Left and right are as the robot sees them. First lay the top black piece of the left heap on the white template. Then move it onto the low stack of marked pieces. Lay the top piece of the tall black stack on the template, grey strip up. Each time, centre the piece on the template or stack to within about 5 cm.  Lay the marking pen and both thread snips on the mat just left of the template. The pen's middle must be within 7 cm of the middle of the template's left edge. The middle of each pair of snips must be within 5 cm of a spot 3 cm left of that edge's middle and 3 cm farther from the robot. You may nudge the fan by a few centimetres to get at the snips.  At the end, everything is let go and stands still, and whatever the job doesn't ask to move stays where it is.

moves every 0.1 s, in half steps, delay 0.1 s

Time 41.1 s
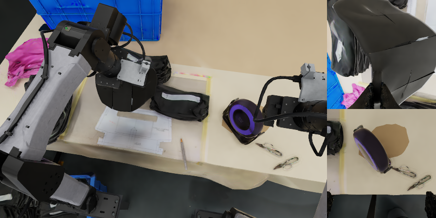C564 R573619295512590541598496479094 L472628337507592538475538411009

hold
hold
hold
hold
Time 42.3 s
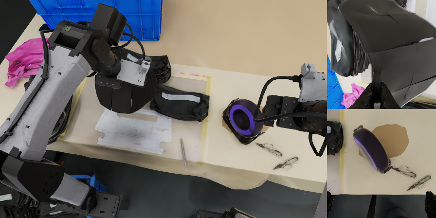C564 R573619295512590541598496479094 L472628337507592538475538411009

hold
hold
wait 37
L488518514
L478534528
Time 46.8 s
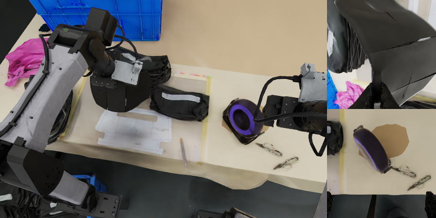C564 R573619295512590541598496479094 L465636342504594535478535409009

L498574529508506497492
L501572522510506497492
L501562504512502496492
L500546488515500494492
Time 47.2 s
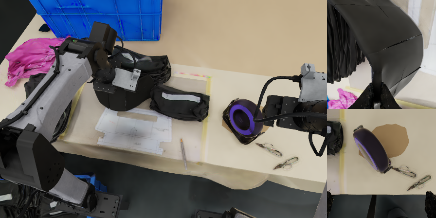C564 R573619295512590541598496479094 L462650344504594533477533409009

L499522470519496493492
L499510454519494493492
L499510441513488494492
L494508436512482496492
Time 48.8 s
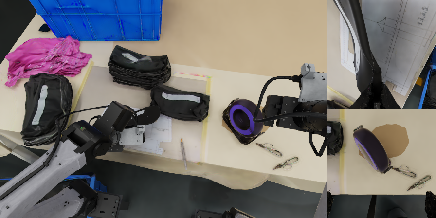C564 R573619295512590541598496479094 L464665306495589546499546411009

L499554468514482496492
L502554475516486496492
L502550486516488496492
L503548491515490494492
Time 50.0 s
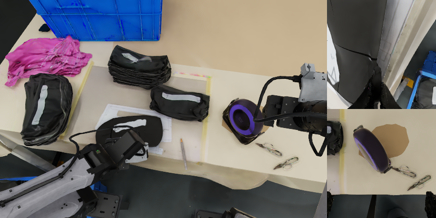C564 R573619295512590541598496479094 L465680297492587549506550414009

hold
hold
hold
hold
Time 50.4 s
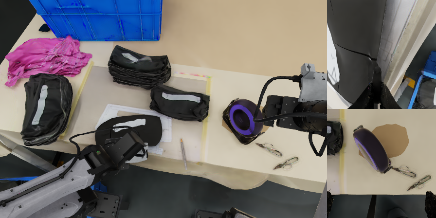C564 R573619295512590541598496479094 L465680298491586551506551414009

hold
L500500498500500500530
L500500498500500500530
L500500498500500500522
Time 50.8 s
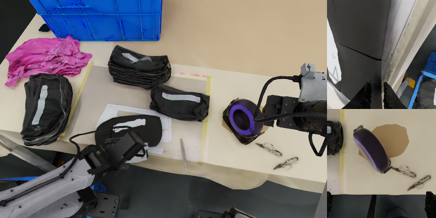C564 R573619295512590541598496479094 L465680298491586551506551414026

hold
hold
hold
L498478500
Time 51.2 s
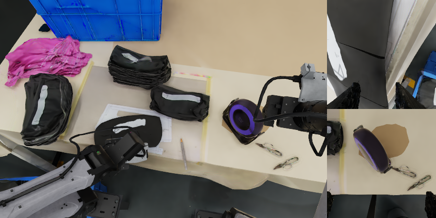C564 R573619295512590541598496479094 L465680298491586551506552415037

L498458500
L497446509494500499500
L497442519490500500500
L494456539469502499500
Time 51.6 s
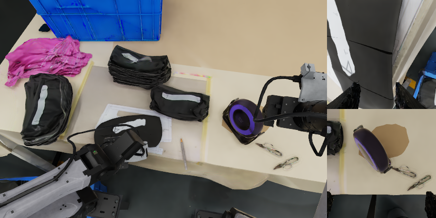C564 R573619295512590541598496479094 L465675299492585552508552415037

L489472550451506499500
L492484566437510495500
L500490567430516490500
L504492556431520486500
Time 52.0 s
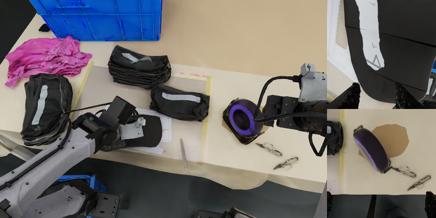C564 R573619295512590541598496479094 L461670312489593535515536408037

L507494544435520484500
L504506528447518486500
L501512522460514488500
L499520518470512490500
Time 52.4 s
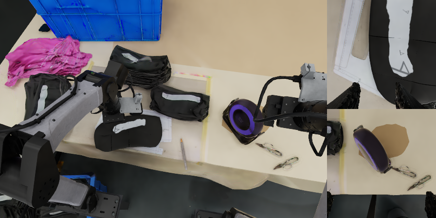C564 R573619295512590541598496479094 L460670326493599513513513402037

L500524524478510491500
L500518514483508492500
L502512502487506492500
L505502495489504492500
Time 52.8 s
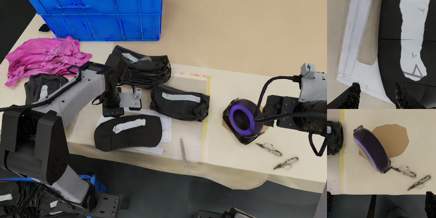C564 R573619295512590541598496479094 L459673330494600506510507401037

L507500495489504492500
L505500495489502492500
L505500495489502492500
L503504491489502494500
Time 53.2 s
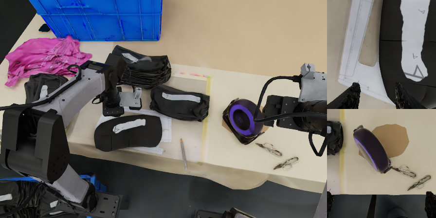C564 R573619295512590541598496479094 L460673331495600506509506401037

L502504488491502497500
L502502490494502499500
L501500496
hold
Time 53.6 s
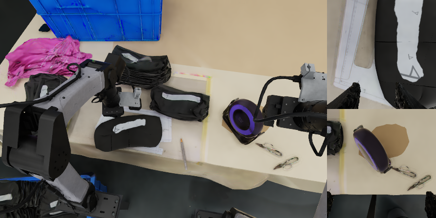C564 R573619295512590541598496479094 L460673329498600502509502400037

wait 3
L500506500
L502512498
L502514498
L501520496
L501526494
L501528494
L503530495
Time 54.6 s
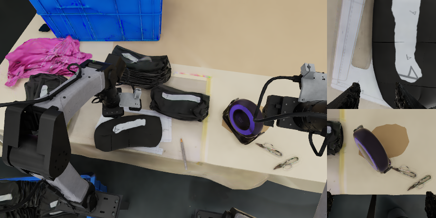C564 R573619295512590541598496479094 L460674329498600501508501400037

L504530497
L504528497
L504530497
L504530497
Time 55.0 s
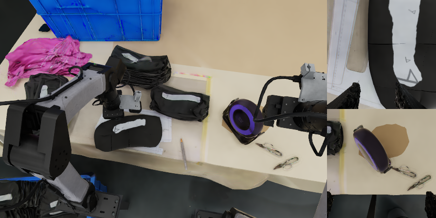C564 R573619295512590541598496479094 L460677328497600500508500400037

L506530497
L506530497
L506530499
L504528499
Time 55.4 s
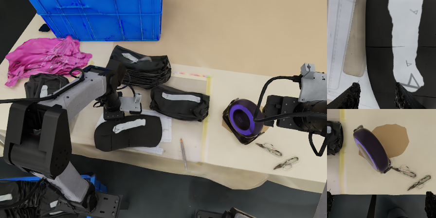C564 R573619295512590541598496479094 L460679328498600500508500400037

L504530499
L504530499
L504528499
L504528499
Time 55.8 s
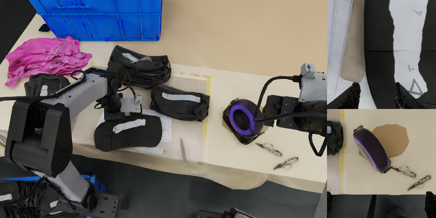C564 R573619295512590541598496479094 L460682328498600500508500400037

L504530499
L504530499
L504532497
L504530499
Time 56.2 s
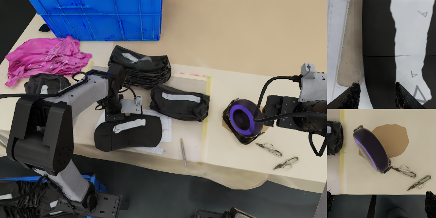C564 R573619295512590541598496479094 L460684328498600500508500400037

L504530497
L504534497
L500500500500500500500
L500500500
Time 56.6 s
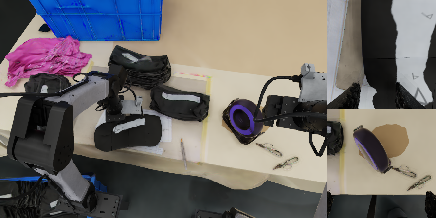C564 R573619295512590541598496479094 L460685328498600501508501400037

hold
hold
L502500502
L502500502
L502500502502500500463
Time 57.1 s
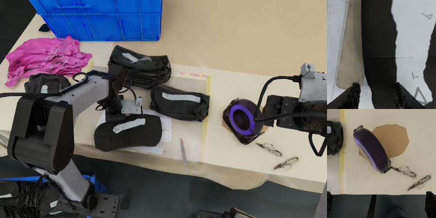C564 R573619295512590541598496479094 L460685328498600500508500400037

L502498502502500500463
L501500504502500500484
L500500502502500500492
L500500502502500500492
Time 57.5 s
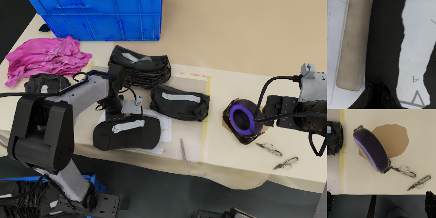C564 R573619295512590541598496479094 L460685328498600500508500400009

L500500502502500500492
hold
hold
hold
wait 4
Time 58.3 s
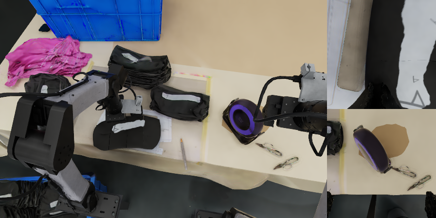C564 R573619295512590541598496479094 L460685328498600501508501400009

hold
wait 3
L500476488
L501452480
L501412455502500502492
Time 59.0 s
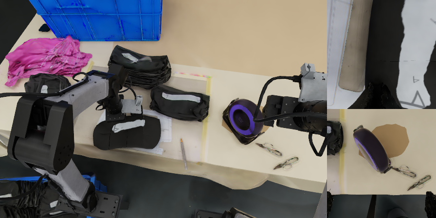C564 R573619295512590541598496479094 L460684328498600501508501400009

L504376431
L507362396
L503368372494498503492
L498380381494496503492
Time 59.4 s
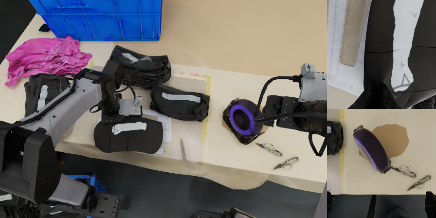C564 R573619295512590541598496479094 L462668320500600507506507400009

L493390398494494503492
L493384440506492499492
L496370476519492493492
L508384501523496490492
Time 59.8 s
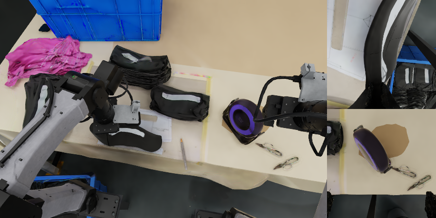C564 R573619295512590541598496479094 L463650308501599511506511401009

L520406511521498493492
L554442522510504497492
L582460534504506497492
L614476556500508498492
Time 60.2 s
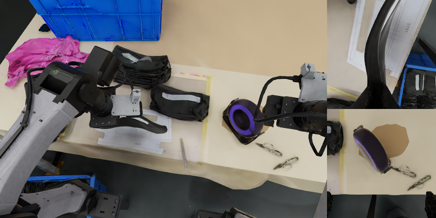C564 R573619295512590541598496479094 L469636311508597522505522402009

L629486565500508498492
L634486569501508496492
L630486567505508495492
L603492555503506495492
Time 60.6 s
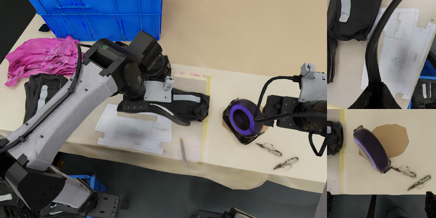C564 R573619295512590541598496479094 L491635321511597520496520402009

L580502545502504498492
L552520535496500503492
L537534531493498507492
L525546529489498510492
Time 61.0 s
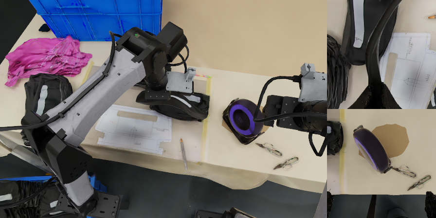C564 R573619295512590541598496479094 L503637329512597520492521402009

L516552528488498512492
L513548534491500509492
L510542541495504507492
L515540558499508504492
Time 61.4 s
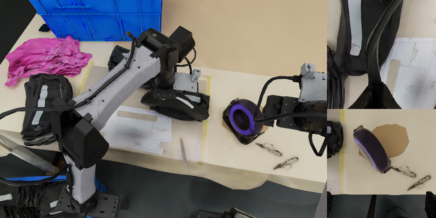C564 R573619295512590541598496479094 L507647333508599514491514401009

L516544579503512504492
L517560588503514504492
L517572586501516506492
L518584580499518506492
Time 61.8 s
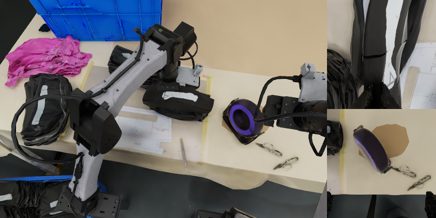C564 R573619295512590541598496479094 L510653344507599515486516402009

L518582576501518506492
L514572567503516504492
L511564559504512501492
L510560551506508499492
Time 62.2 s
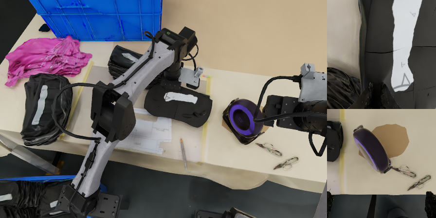C564 R573619295512590541598496479094 L513667353505599512478512403009

L509560547506506499492
L506540538506504499492
L502528528
L501514522504502499538
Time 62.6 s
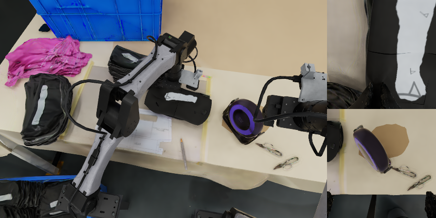C564 R573619295512590541598496479094 L514674356505599512475513404009

L499506518504500499538
L499506518504500499526
L498506516
L498508514
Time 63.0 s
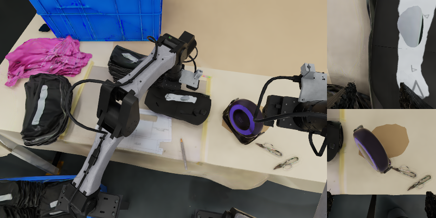C564 R573619295512590541598496479094 L515674357506599513475514404045

L497508509
L499504504
hold
hold
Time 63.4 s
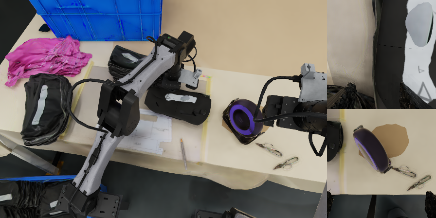C564 R573619295512590541598496479094 L514675359506599514475515404045

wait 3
L500476500504500497500
L502450502507500495500
L500426502513500490500
L499402504518500487500
L490394501520500487500
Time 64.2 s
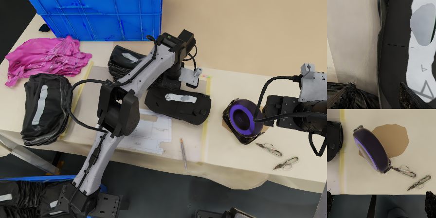C564 R573619295512590541598496479094 L515674360507599516475517405045

L482390501520500487500
L472402500515500490500
L464418501511500494500
L445430496506500499500
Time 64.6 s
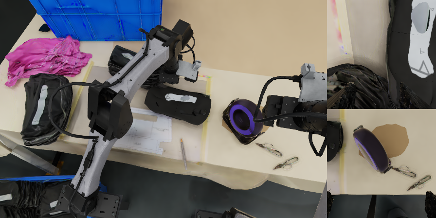C564 R573619295512590541598496479094 L512662361511597523476525406045

L430430490502502502500
L397418489503502504500
L370414485501504508500
L359426491500506510500
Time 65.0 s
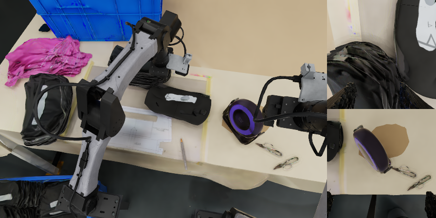C564 R573619295512590541598496479094 L502656364510596525476527407045

L362442497498508510500
L365470506496512513500
L367484516494514513500
L391486516496514511500
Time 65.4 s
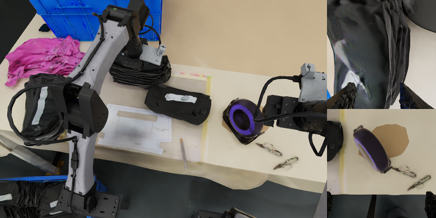C564 R573619295512590541598496479094 L479651368505597525475526407045

L417492513495514509500
L459508496491514507500
L487516484488510504500
L503510479490508501500
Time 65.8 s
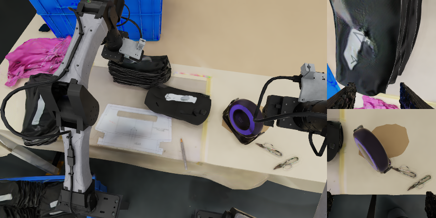C564 R573619295512590541598496479094 L465649373503596527471526408045

L505502479492504501500
L505502481492504501500
L505502481492502501500
L506500483494502501500
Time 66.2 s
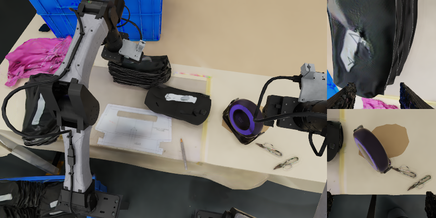C564 R573619295512590541598496479094 L465650372502597525469524408045

L504500489
L505500493
L505500495
L504498497
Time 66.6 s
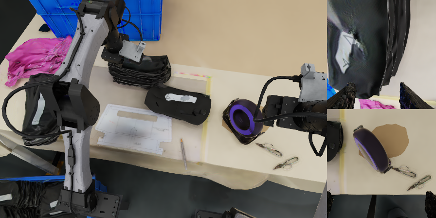C564 R573619295512590541598496479094 L465650371502597523469522408045

hold
hold
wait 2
L510510497500498498500
L521520495499496496500
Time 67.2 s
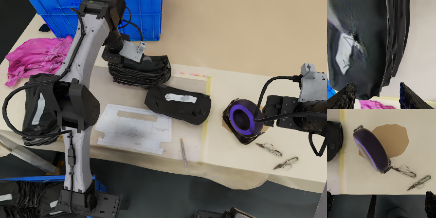C564 R573619295512590541598496479094 L465650371502597522468522408045

L524530496
L523522507505494495500
L515516516509494495500
L509512519509494495500
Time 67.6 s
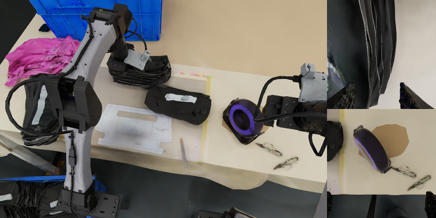C564 R573619295512590541598496479094 L468659367501599515468514406045

L507504517509494495500
L504492516510494497500
L504486516510496497500
L504486514510496497500
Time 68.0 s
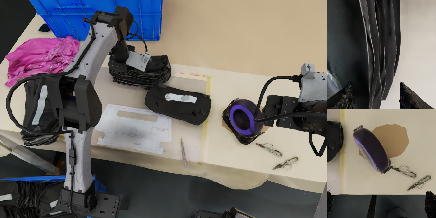C564 R573619295512590541598496479094 L468662368501599515469515406045

L504486514510496497500
L504486512510496497500
L503488510508496497500
L503486506506498497500
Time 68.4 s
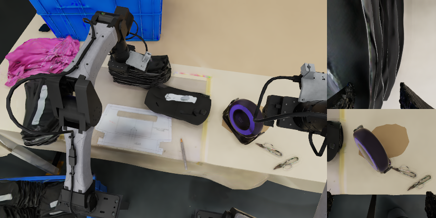C564 R573619295512590541598496479094 L468662369501599516470516406045

L503484504506498497500
L500484502
L500488500
L500496498
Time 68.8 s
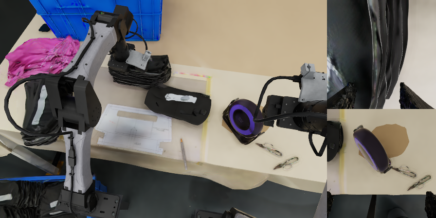C564 R573619295512590541598496479094 L469660370502598519471518406045

hold
L500506498
L500504500
hold
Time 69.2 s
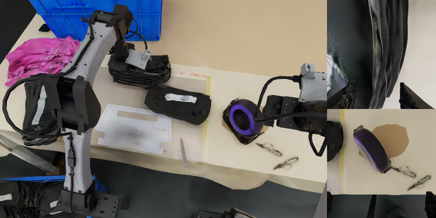C564 R573619295512590541598496479094 L469660370502598519471519406045

hold
L500502500498500500460
L500502500498500500460
L500502502500500500476
hold
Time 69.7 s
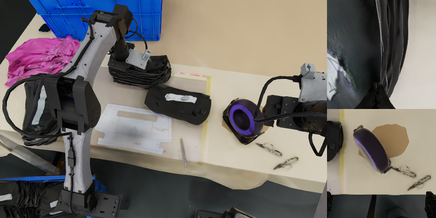C564 R573619295512590541598496479094 L469660370502598519471519406001

hold
hold
hold
hold
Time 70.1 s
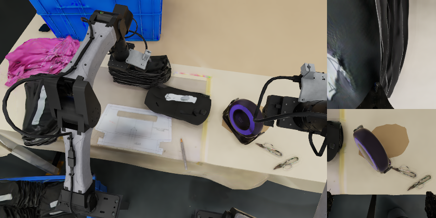C564 R573619295512590541598496479094 L469660370502598519471519406000

hold
hold
hold
hold
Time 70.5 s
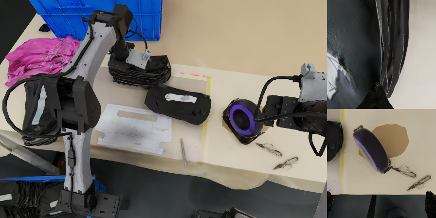C564 R573619295512590541598496479094 L469660370502598520471519406000

hold
hold
hold
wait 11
L500488500
